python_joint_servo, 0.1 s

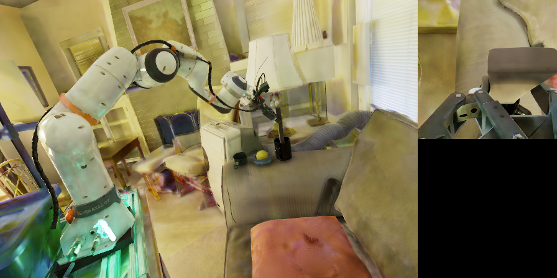R joints 21 56 -4 -69 -47 141 -92, 825 184 462, 52 -37 -77, -57 -82 1, 54. Camera 190 -641 801, 28 90 -33, 90 -37 -24
arm.servo_j([0.369, 0.985, -0.071, -1.210, -0.822, 2.459, -1.613])
arm.gripper.move(0.054)

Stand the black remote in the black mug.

arm.servo_j([0.372, 1.016, -0.079, -1.188, -0.838, 2.487, -1.598])
arm.gripper.move(0.013)
